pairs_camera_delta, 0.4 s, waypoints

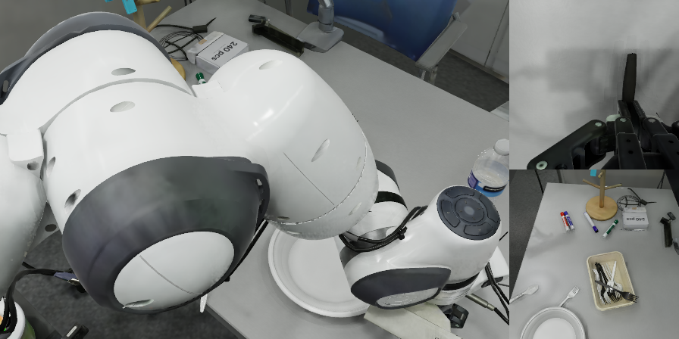R 257 235 879, 7 55 83, -85 -40 34, 9. Camera 841, 0 -66 -75

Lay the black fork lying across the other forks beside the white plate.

position x=-3 y=+10 z=+3 rotation rx=+0.4 ry=+1.0 rz=-0.1 grip=-8
